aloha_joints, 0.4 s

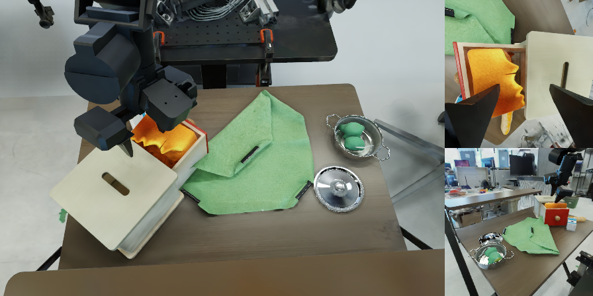R joints -9 140 129 -61 1 -64, 540 -91 133, 31 -6 -95, 77 -57 29, 70. Camera 776 36 563, -45 0 -89, 0 100 0
[-0.161, 2.438, 2.254, -1.066, 0.015, -1.117, 0.81]

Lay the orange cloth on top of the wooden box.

[-0.153, 2.401, 2.181, -1.059, 0.003, -1.104, 0.81]
